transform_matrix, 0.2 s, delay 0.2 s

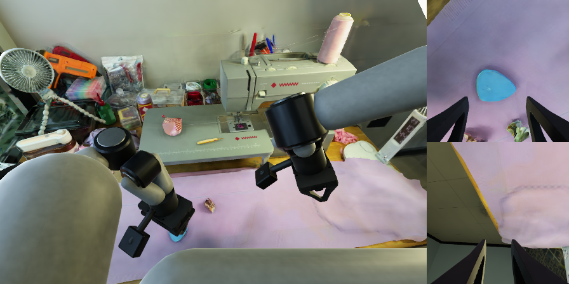R 299 -167 151, -17 -47 -86, 98 -11 -14, 25. L 277 156 45, -4 -6 -100, 51 86 -8, 58. Base. Camera 65 60 545, 70 0 -72, 0 -100 0
right matrix: 0.031 0.985 -0.172 0.299 0.874 -0.111 -0.474 -0.167 -0.486 -0.135 -0.864 0.151; gripper: 0.025
left matrix: -0.858 0.511 -0.043 0.277 0.513 0.856 -0.063 0.156 0.005 -0.076 -0.997 0.045; gripper: 0.058
base: 0.000 0.000 0.000

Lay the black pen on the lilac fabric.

right matrix: 0.031 0.985 -0.171 0.299 0.874 -0.110 -0.474 -0.167 -0.486 -0.135 -0.864 0.151; gripper: 0.026
left matrix: -0.967 0.136 -0.215 0.294 0.158 0.983 -0.090 0.198 0.199 -0.121 -0.973 0.037
